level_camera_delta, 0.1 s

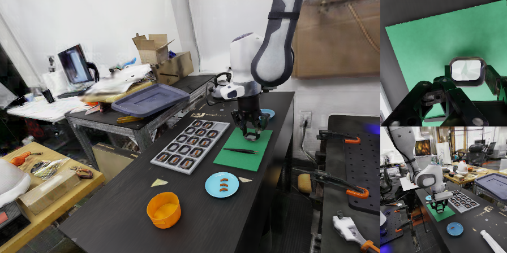R 142 423 637, 0 100 -1, 74 -1 -67, 48. Camera 450, -10 47 88, 98 22 0

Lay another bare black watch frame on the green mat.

R501503497500500500460
